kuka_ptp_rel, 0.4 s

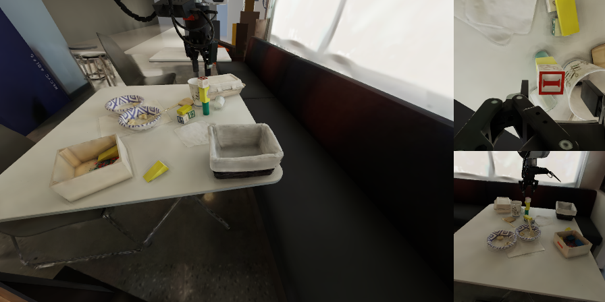R joints -13 49 -9 -69 7 118 3, 716 -250 172, 0 0 -100, 44 90 0, 61. Camera 191 -487 329, 70 18 -69, 27 -96 3

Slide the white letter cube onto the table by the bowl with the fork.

PTP_REL {A1 0.02, A2 1.81, A3 0.07, A4 -0.41, A5 0.29, A6 2.14, A7 -0.08}
GRIP(59.8)
